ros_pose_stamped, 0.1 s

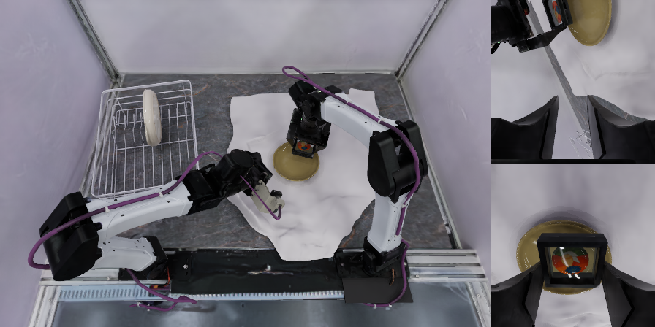R 362 -143 73, 27 -10 -96, -30 -95 1, 69. L 251 20 162, 54 -61 -58, -42 41 -81, 33. Camera -160 47 890, 49 0 -87, -1 -100 -1
right_pose: {position: {x: 0.3621, y: -0.1431, z: 0.0730}, orientation: {x: 0.978, y: -0.150, z: 0.141, w: 0.028}}
right_gripper: {position: 0.0687}
left_pose: {position: {x: 0.2505, y: 0.0202, z: 0.1623}, orientation: {x: -0.336, y: 0.824, z: -0.429, w: 0.153}}
left_gripper: {position: 0.0332}

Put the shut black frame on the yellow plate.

right_pose: {position: {x: 0.3438, y: -0.1279, z: 0.0627}, orientation: {x: 0.979, y: -0.147, z: 0.139, w: 0.030}}
right_gripper: {position: 0.0495}
left_gripper: {position: 0.0337}
